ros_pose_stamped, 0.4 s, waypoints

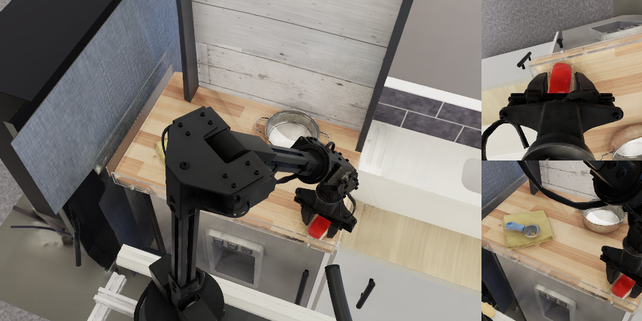R 214 -132 31, 0 -1 -100, 23 97 -1, 35. Camera -177 -145 747, 53 20 -83, 36 -93 0
pose: {position: {x: 0.2141, y: -0.1318, z: 0.0308}, orientation: {x: 0.116, y: 0.993, z: -0.004, w: 0.002}}
gripper: {position: 0.0349}

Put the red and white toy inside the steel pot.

pose: {position: {x: 0.2142, y: -0.1290, z: 0.0228}, orientation: {x: 0.118, y: 0.993, z: -0.001, w: 0.000}}
gripper: {position: 0.0000}
